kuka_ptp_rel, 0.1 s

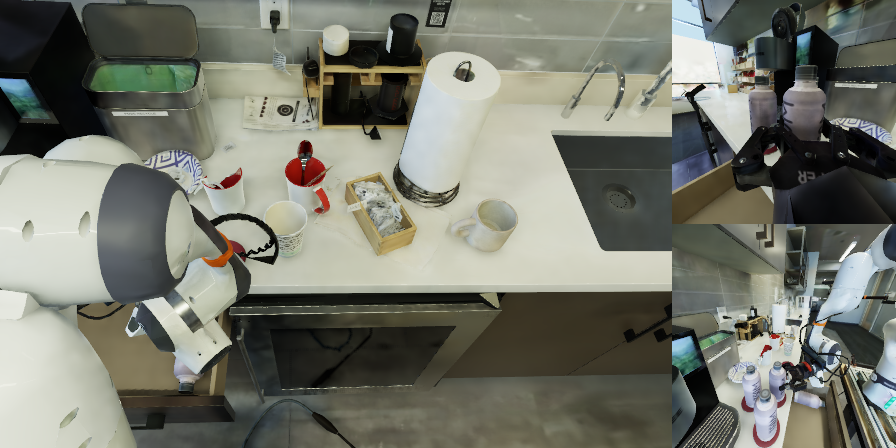R joints 1 20 3 -157 136 92 0, 475 216 299, 68 73 2, 73 -68 0, 64. Camera 13 -203 1047, 56 -3 -82, 2 -100 5

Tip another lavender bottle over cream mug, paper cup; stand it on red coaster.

PTP_REL {A1 -0.06, A2 -0.05, A3 0.09, A4 -0.03, A5 0.04, A6 0.04, A7 -0.02}
GRIP(24.2)
